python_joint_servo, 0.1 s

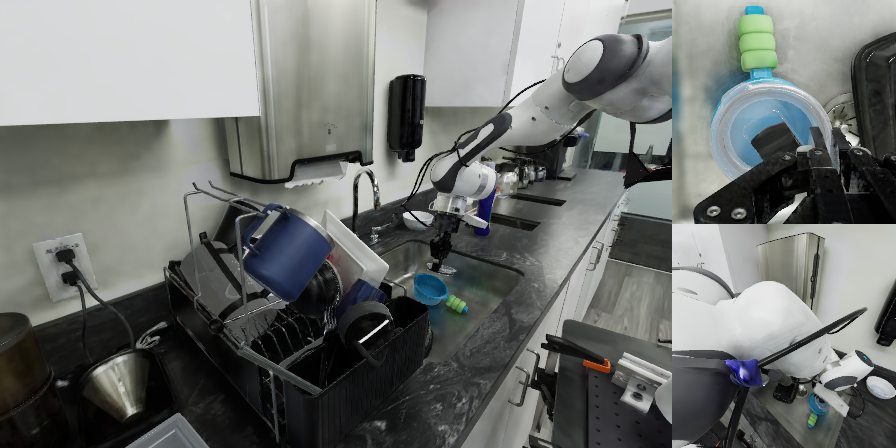R joints -59 57 21 -87 -4 128 -38, 518 -374 -8, 2 34 -94, 9 94 34, 10. Camera 241 564 472, 54 -77 -34, -82 -57 -1
arm.servo_j([-1.026, 0.993, 0.374, -1.522, -0.075, 2.227, -0.655])
arm.gripper.move(0.010)

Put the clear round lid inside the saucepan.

arm.servo_j([-1.031, 1.091, 0.404, -1.395, -0.047, 2.150, -0.697])
arm.gripper.move(0.000)
